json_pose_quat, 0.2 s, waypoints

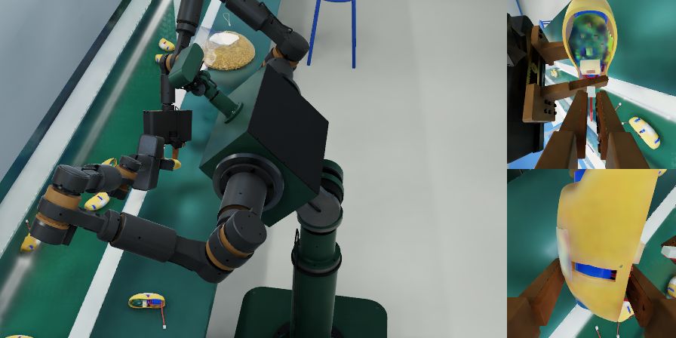R 440 -73 160, -7 50 -86, 65 68 34, 36. L 455 -30 192, 3 -80 -59, 8 59 -80, 5. Base. Camera -48 1417 1331, 13 -78 -61, -99 -16 0
{"right": {"position": [0.440, -0.073, 0.160], "rotation": [0.122, -0.325, -0.909, -0.230], "gripper": 0.036}, "left": {"position": [0.455, -0.030, 0.192], "rotation": [0.034, 0.030, 0.892, -0.449], "gripper": 0.005}, "base": [0.000, 0.000, 0.000]}

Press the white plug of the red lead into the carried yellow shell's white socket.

{"right": {"position": [0.439, -0.073, 0.160], "gripper": 0.029}, "left": {"position": [0.455, -0.030, 0.194], "rotation": [0.033, 0.012, 0.894, -0.446], "gripper": 0.002}}
